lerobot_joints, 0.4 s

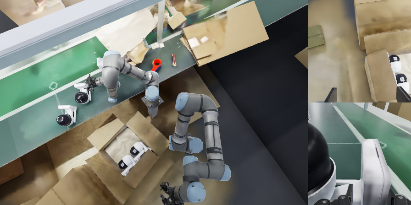R joints -129 -131 -126 52 94 -13, 434 -772 94, 75 -51 -42, -49 -86 17, 49. L joints -45 -53 -110 -85 70 41, 376 334 440, 49 1 -87, 0 -100 -1, 88. Camera 242 56 1419, -16 -21 -96, -78 62 0
{"right_j1.pos": -129.2, "right_j2.pos": -131.5, "right_j3.pos": -126.2, "right_j4.pos": 52.5, "right_j5.pos": 94.3, "right_j6.pos": -13.3, "right_grip.pos": 56, "left_j1.pos": -44.7, "left_j2.pos": -52.9, "left_j3.pos": -109.8, "left_j4.pos": -85.4, "left_j5.pos": 70.1, "left_j6.pos": 41.2, "left_grip.pos": 100}

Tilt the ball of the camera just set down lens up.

{"right_j1.pos": -128.4, "right_j2.pos": -124.3, "right_j3.pos": -128.5, "right_j4.pos": 43.0, "right_j5.pos": 92.7, "right_j6.pos": -13.0, "right_grip.pos": 55, "left_j1.pos": -44.7, "left_j2.pos": -52.9, "left_j3.pos": -109.8, "left_j4.pos": -85.4, "left_j5.pos": 70.1, "left_j6.pos": 41.2, "left_grip.pos": 100}
